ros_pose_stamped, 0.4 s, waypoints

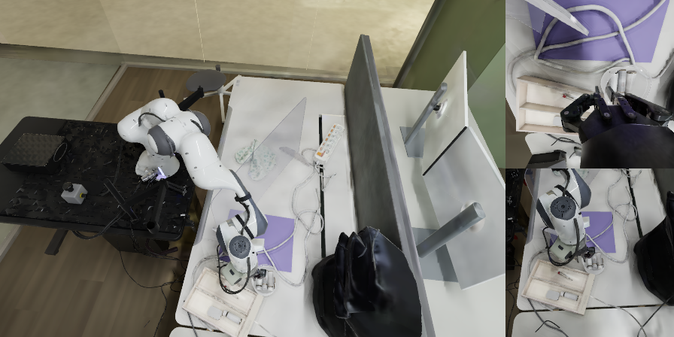R 515 507 71, 0 10 -100, 0 100 10, 25. Camera 823 548 1266, -58 -6 -81, -11 99 0
pose: {position: {x: 0.5154, y: 0.5068, z: 0.0714}, orientation: {x: 0.002, y: 0.999, z: 0.048, w: 0.001}}
gripper: {position: 0.0253}

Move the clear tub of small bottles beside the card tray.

pose: {position: {x: 0.5150, y: 0.5085, z: 0.0713}, orientation: {x: -0.006, y: 0.998, z: 0.056, w: -0.001}}
gripper: {position: 0.0234}
